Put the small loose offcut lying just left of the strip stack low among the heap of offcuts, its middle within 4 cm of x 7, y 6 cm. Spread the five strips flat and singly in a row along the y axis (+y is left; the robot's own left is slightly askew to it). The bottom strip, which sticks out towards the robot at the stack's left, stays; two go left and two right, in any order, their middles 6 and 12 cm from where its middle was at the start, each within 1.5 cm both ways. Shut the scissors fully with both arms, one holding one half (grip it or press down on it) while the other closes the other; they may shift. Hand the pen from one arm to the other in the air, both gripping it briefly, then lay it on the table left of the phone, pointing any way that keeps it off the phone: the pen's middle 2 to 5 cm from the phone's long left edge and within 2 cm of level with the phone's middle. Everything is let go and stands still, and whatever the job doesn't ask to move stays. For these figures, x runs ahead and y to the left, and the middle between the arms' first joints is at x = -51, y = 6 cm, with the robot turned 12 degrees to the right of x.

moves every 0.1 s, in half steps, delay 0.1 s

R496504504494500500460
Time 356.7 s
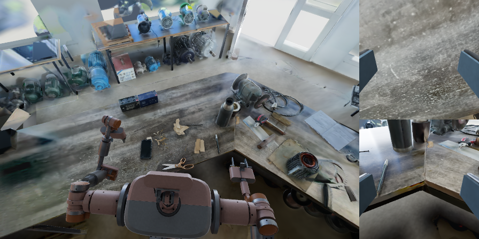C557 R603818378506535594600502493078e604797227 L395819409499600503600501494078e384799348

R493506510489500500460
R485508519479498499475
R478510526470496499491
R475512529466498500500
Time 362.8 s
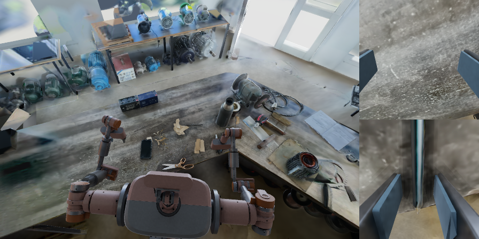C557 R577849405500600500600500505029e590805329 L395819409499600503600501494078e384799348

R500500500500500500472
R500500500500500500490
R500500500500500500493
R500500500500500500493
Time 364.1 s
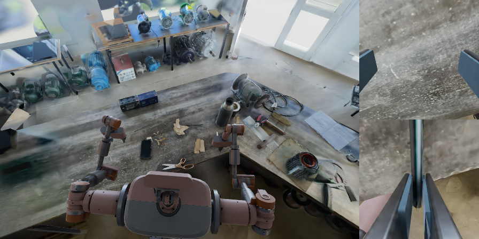C557 R577837404500600500600500506008e590802334 L395819409499600503600501494078e385800348

hold
L514504505501500499500e504500501
L558514520503502491500e516502501
L618526534507504482500e531502502
L679532537508506474500e547504504
L724532528507506467500e558502504
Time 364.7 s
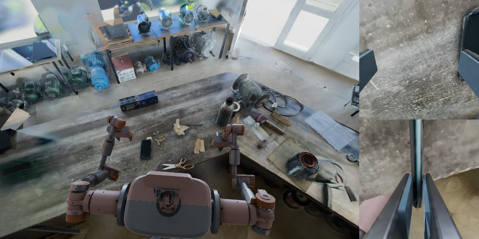C557 R577837404500600500600500506008e590802334 L422824416513599508599487494078e392800349

L756526510502506460500e565502502
L773516484498504456500e568500502
L764504461492504456500e565498499
L745494443490502459500e562496499
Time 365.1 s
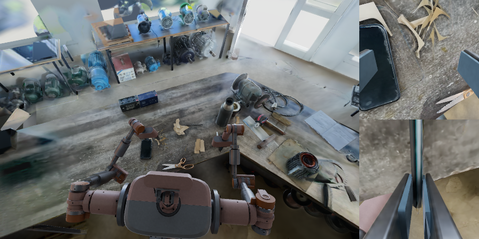C557 R578837404500600500600500506008e590802334 L470826414540591506592461493078e402800349

L707486437487500465500e555496498
L655484441488502475500e542494499
L591490461491502486500e527496501
L537496483497502494500e511498500
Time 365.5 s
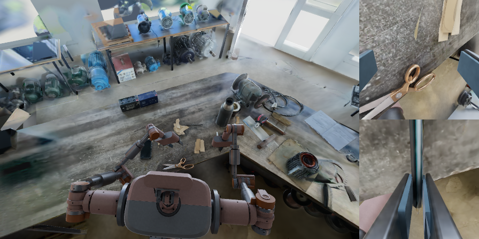C557 R578837404500600500600500506008e590802334 L504823402557582499582443497078e411799349

L508498497
L500500500
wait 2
R479500502501500504493e493500499
R424500498504502513493e479504493
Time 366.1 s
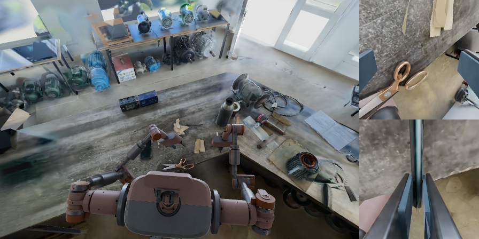C557 R577837404499600500600501505008e589802333 L505823402558582498582442497078e412799349

R356496491507502524493e459510485
R297488476509502537493e442512477
R263472456503504545493e433512471
R260456437498502548493e432510470
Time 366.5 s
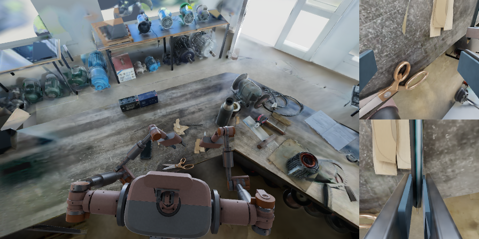C557 R539834400475597505597525500008e580804330 L505823402558582498582442497078e412799349

R283446428495500545493e437508470
R332448431493500535493e450506474
R395462450495500523493e467502482
R457484478499498510493e486502492
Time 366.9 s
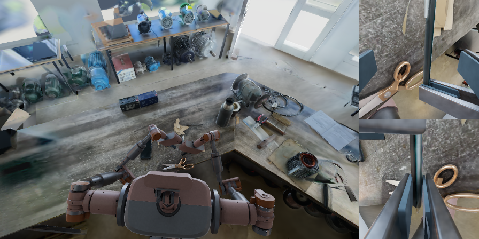C557 R504824387451587502587549497008e570805325 L505823402558582498582442497078e412799349

R490498496
hold
hold
hold
L500500500500500500460
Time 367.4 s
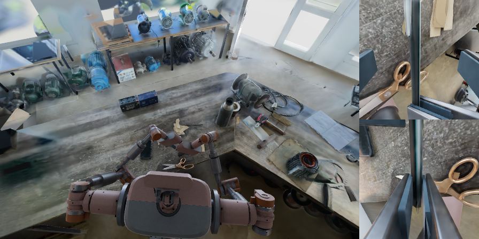C557 R503824387450587502587550497008e569805324 L505823402558582498582442497069e412799349

L500500500500500500460
L500500500500500500460
L500500500500500500460
L500500500500500500472
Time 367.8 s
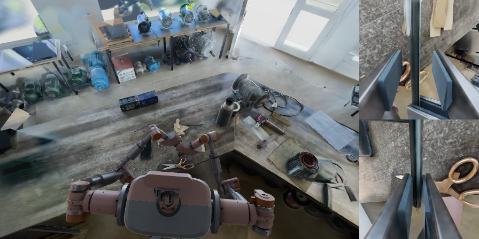C557 R503824387450587502587550497008e569805324 L505824402557582498582443497008e412799349

L501498501500498500492
L500498500500500500493
L500500500499500499493
L500500500500500500493
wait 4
R500500500500500500540
R500500500500500500540
R500500500500500500534
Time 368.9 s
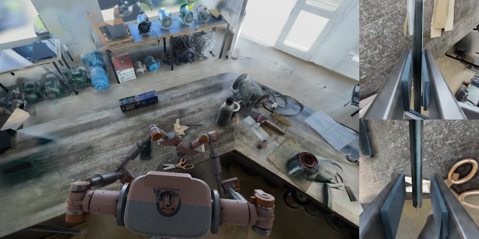C557 R503824387450587502587550497046e569805324 L505823402557582498582443497008e412799349

R500500500500500500511
hold
hold
hold
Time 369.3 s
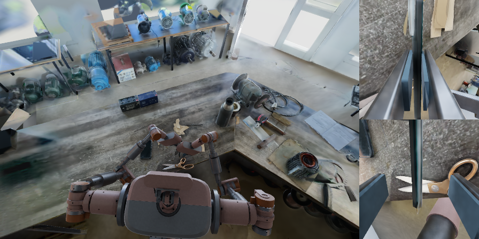C557 R503824387450587502587550497056e569805324 L505823402557582498582443497007e412799349

hold
hold
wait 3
L466516506500498508494e484502502
L377552520500496528494e441502509
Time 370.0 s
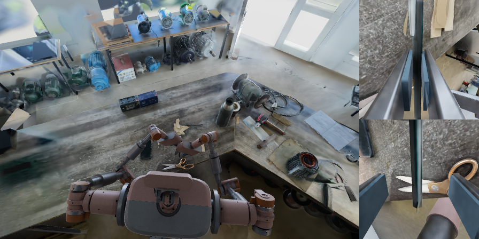C557 R503824387450587502587550497056e569805324 L503824402556583499583444497007e407799349

L273580533501494551494e388500514
L195580535501492565494e353492513
L175552527499490569494e346480509
L213522514499490561494e364474505
